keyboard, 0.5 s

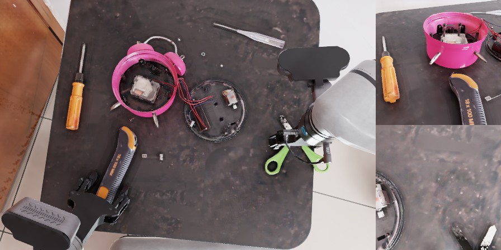R 184 825 133, 0 100 0, 100 0 1, 66. L -155 824 54, 28 71 65, 92 -1 -39, 55. Camera 840, -1 98 20, 100 1 0

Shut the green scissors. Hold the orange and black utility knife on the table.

R> f7 w1 L> d1 f5 w1 x1
